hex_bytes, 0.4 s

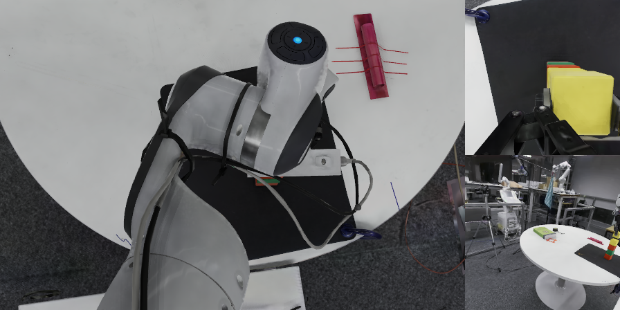R 72 897 167, 0 98 -21, -100 0 -2, 50. Camera 1153, -1 98 18, 100 1 0

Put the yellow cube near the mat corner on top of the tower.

7CF7F68BB800800800E11
